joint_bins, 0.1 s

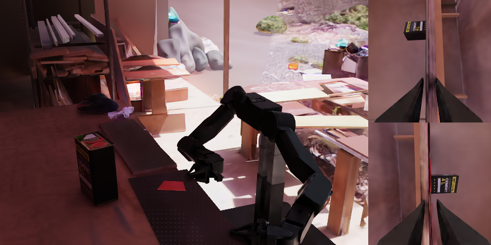R joints -51 -4 84 -94 38 10 72, 538 201 3, 93 36 -1, 1 0 100, 24. L joints 13 -64 -1 48 -27 8 70, 542 626 -3, 84 -54 1, 0 0 -100, 25. Torso joints 180. Base. Camera 1079 1630 808, -32 -88 -34, -94 34 0

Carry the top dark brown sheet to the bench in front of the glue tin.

130 128 130 124 129 130 133 64 113 126 135 133 133 130 127 65 128 128 128 128
